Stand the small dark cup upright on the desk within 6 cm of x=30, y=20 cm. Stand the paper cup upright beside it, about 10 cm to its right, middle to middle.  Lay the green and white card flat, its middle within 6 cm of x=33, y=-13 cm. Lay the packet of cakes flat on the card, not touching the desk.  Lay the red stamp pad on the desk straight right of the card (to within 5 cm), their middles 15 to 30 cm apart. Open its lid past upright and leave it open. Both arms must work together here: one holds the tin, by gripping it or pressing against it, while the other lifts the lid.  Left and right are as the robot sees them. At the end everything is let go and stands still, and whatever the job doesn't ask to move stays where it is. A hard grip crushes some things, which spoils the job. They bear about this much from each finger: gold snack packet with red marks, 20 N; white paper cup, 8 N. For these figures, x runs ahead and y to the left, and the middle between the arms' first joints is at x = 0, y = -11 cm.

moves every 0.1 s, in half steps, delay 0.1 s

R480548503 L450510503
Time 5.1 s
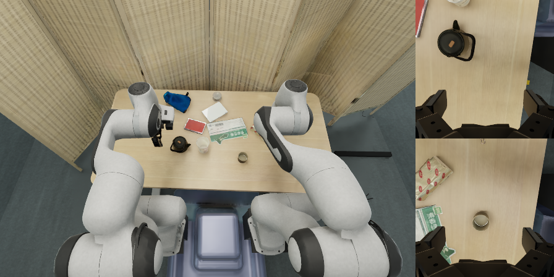C563 R567720366499600501498501400085e566636247 L442720368501600501501501400085e441636249

R461594507 L400518506
R442640508 L352528510
R431668509 L327536513
R427678507496504499500 L322542514
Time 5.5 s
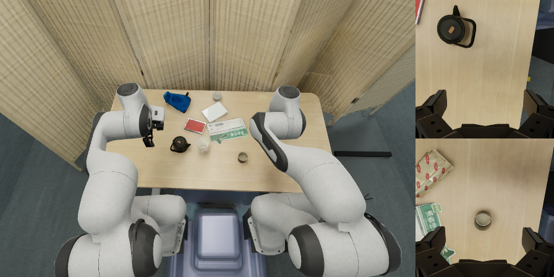C563 R563731367499600502499502400085e566635251 L429721369501600501502501400085e441636250

R429678508496506499500 L326542515
R431670509496506501500 L329540519
R433666509496506501500 L329538520497504503500
R443644509496506501500 L326538522496504505500
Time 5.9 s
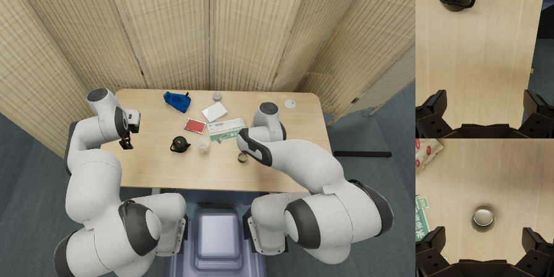C563 R552757368500600502498502400085e565629270 L401727370502600502502502400085e439632259

R450626507496506501500 L322538522494504504500
R466586507 L324538521494504504500
R479552505 L326540522494504504500
R486524508 L350536520494504504500
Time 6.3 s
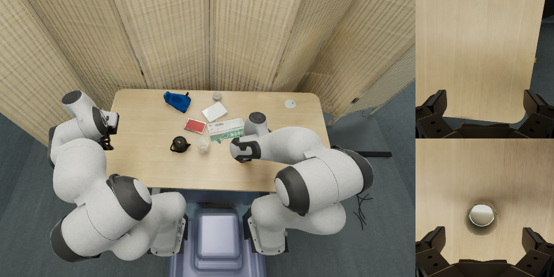C563 R547772368500600499497499400085e563628286 L376731371501600502502502400085e435629272

R490508509 L372532519495504502500
R490504509 L419524517
R492504505 L453516517
R492506504 L480510514
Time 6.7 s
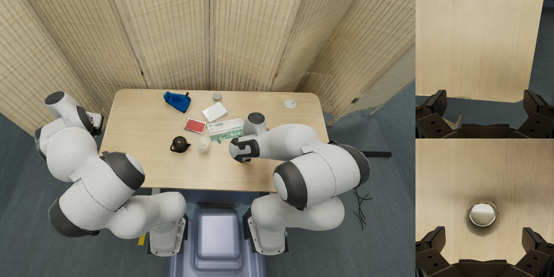C563 R546772369500600500497500400085e562628289 L361735372500600499501499400085e431629283

R495506502 L491506512
R497506501 L495504509
R499504502 L497504508
L496504505
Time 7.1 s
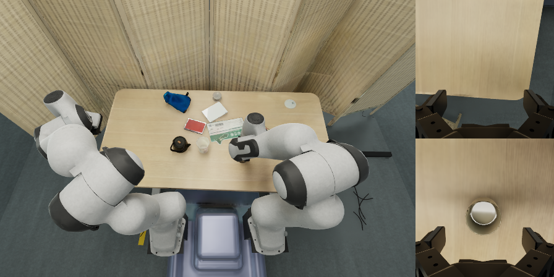C563 R545773369500600500496500400085e562628290 L361735373500600499501499400085e430629285

L495504502
L496504501
L496502499
hold
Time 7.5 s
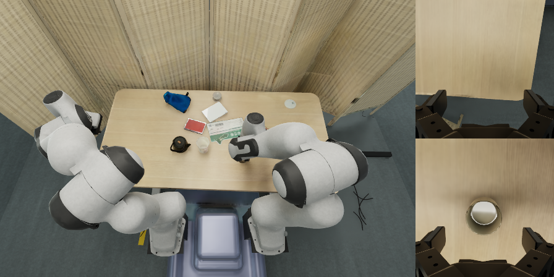C563 R545773370500600500496500400085e562628291 L360736374500600500500500400085e430629286

hold
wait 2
R501522498
R503546499
R501568498
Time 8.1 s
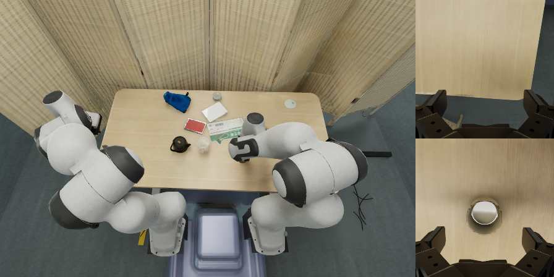C563 R545774370499600501496501400085e562629293 L360736373500600500500500400085e430629286

R504584495
R505584493
R506580496
R507566498
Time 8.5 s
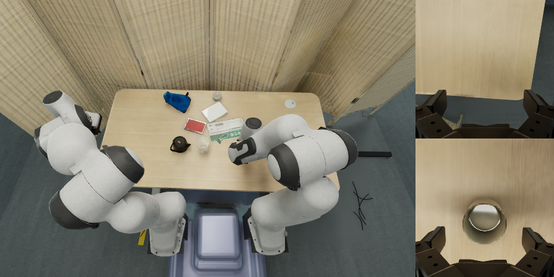C563 R545785369499600500496500400085e561631304 L360736373500600500500500400085e430629286

R508554503
R508534507
R507520509
R505510508503498499460
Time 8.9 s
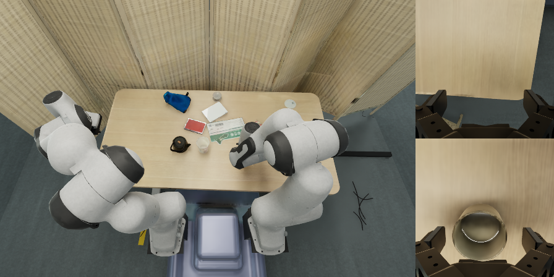C563 R545791369499600499495499400085e561633312 L360736373500600500500500400085e430629286

R506504507503498499460
R505502504503498499460
R506502502500498500462
R504502501500500500472
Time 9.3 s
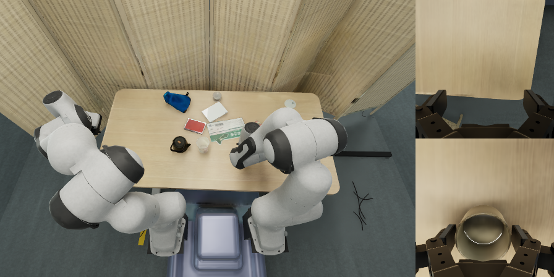C563 R545791370500600500496500400058e561634313 L360736373500600500500500400085e430629286

R503502499500500500480
R502502501500500500480
R502502501500500500481
hold
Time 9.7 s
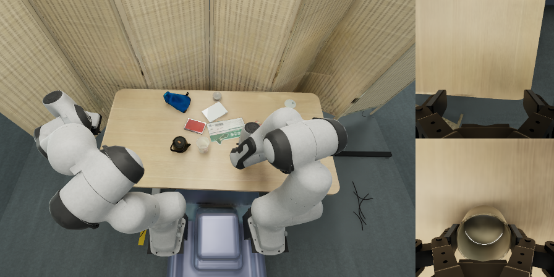C563 R545791370500600500496500400053e561634313 L360735374500600500500500400085e430629286

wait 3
R503484499
R503466499
R501432498
R499400497
R498408495
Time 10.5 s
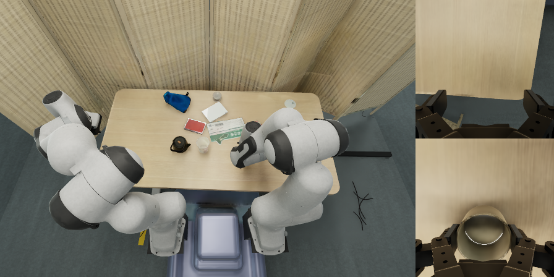C563 R546789370499600501494501400053e561633311 L360735374500600500500500400085e430629286

R496426492
R497454486
R497474478496494501490
R499486474496494501490
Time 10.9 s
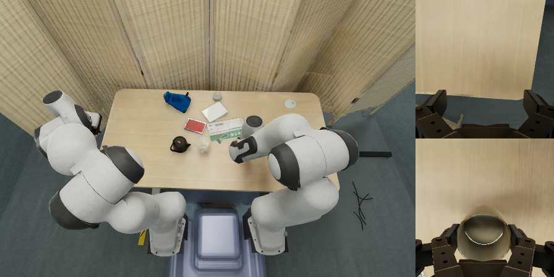C563 R546780372500600502494502400053e562630301 L360735374500600500500500400085e430629286

R499488480
R498490489
R499492496
R500494500
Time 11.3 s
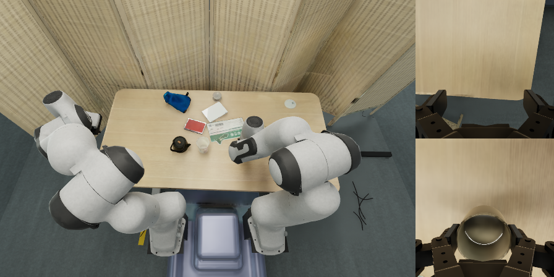C563 R545779369500600500496500400053e561629298 L360736373500600500500500400085e430629286

hold
hold
hold
hold
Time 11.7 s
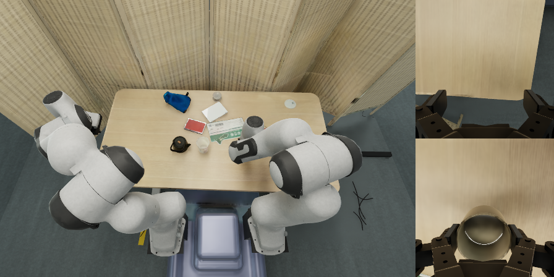C563 R546779369500600500497500400053e561629297 L360736373500600500500500400085e430629286

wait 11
R499500504
R499500504
R472500500
R445500499
R399500491
R362500486
R333500479
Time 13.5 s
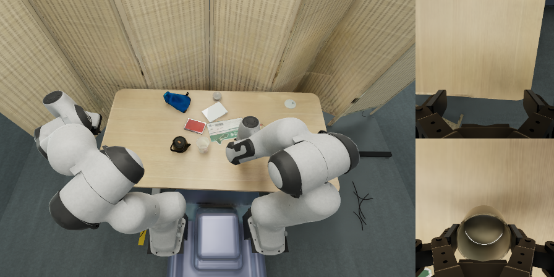C563 R536779369500600501498501400053e559629298 L360736373500600500500500400085e430629286

R321502477
R317502478
R320504479
R321504482
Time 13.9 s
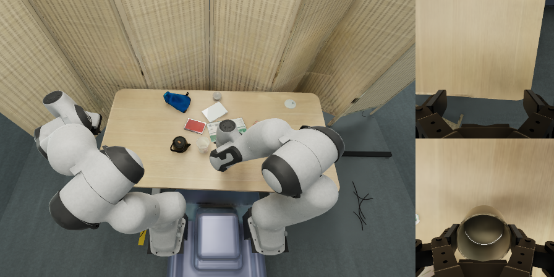C563 R512778366499600502498502400053e555631301 L360736373500600500500500400085e430629286

R323506484497504497490
R321508483497504497490
R320508485497504497490
R318510485
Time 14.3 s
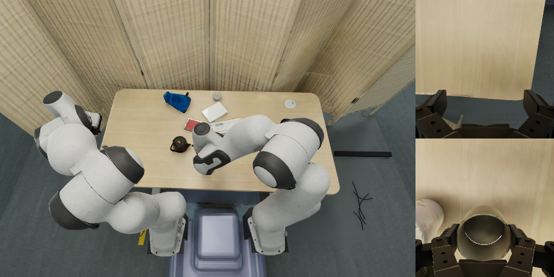C563 R482778362498600501498501400053e547635309 L360736373500600500500500400085e430629286

R318510485
R318510487
R317510488
R326508492
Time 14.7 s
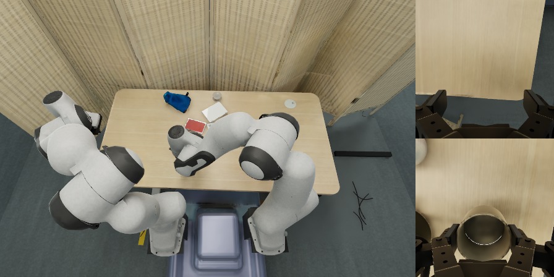C563 R456778358498600500498499400053e537641317 L360736373500600500500500400085e430629286

R336508495502504494490
R370520501502504494490
R398530505504504495490
R439552510504502495490
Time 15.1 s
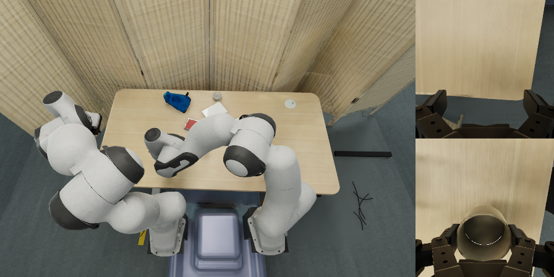C563 R435779356498600498497498400053e527649322 L360736373500600500500500400085e430629286

R468566512504502495490
R486560510504502495490
R488548509505502498490
R485530507506502500490
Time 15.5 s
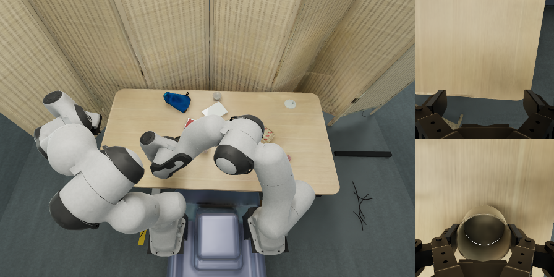C563 R433789356501600497497497400053e521656325 L360736373500600500500500400085e430629286

R483516506508502501490
R482506504508502501490
R484506503508502503490
R484506503508502503490
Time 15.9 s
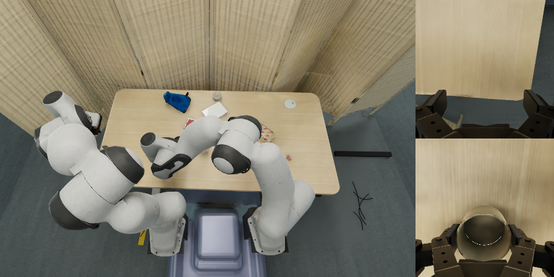C563 R432791357501600497496497400053e520657326 L360736373500600500500500400085e430629286

R484506503508500503490
R486506503508500503531
R486504503508500503531
R487504502506500502531
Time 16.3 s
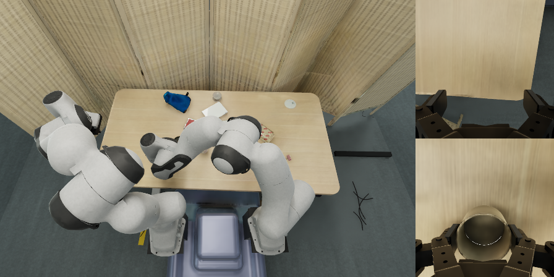C563 R432791357500600498497498400058e520658326 L360736373500600500500500400085e430629286

R490502503504502501522
R493498502504502501513
R495494502
R499494502
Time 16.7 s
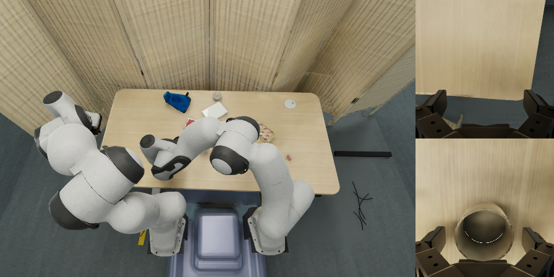C563 R430792357499600500496500400084e519658326 L360736373500600500500500400085e430629286

R502494501
R503496499
R504496499
R504496499
R504496499
R503496499
R503496499
R503496499
R503496497
R505498498
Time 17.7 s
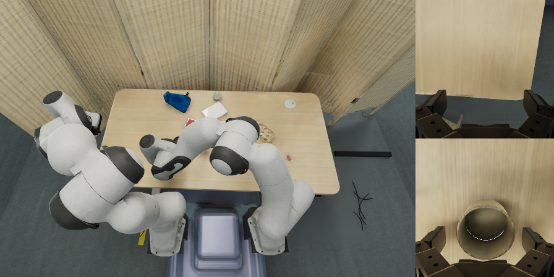C563 R430792357499600501496501400084e519658326 L360736373500600500500500400085e430629286

R505498498
R505500498
R506500496
R505500498
R503500497
hold
